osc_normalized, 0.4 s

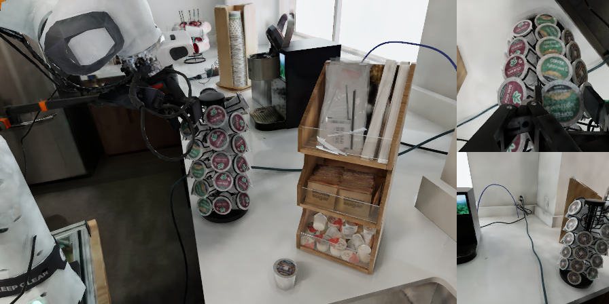R 366 69 295, 32 19 -93, -51 86 0, 49. Camera 200 -547 572, 34 80 -48, 89 -44 -9

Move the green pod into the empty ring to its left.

[-0.201, -0.098, 0.135, 0.000, 0.000, 0.000, 0.08]
